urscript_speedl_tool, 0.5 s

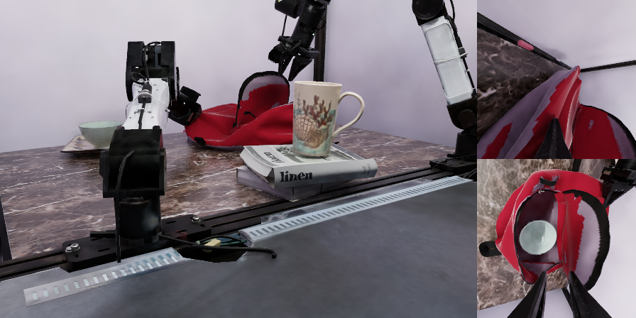R 134 68 1201, -34 91 26, -72 -43 55, 33. L -120 189 1277, 44 40 80, 46 -87 19, 0. Camera 269, 0 25 97, 100 1 0

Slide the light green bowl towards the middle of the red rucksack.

speedl(in_tool([0.000, 0.000, 0.000, 0.00, 0.00, 0.00]), a=5) # right
rq_move(163) # right
speedl(in_tool([0.004, 0.022, -0.021, 0.02, 0.01, 0.17]), a=5) # left
rq_move(206) # left
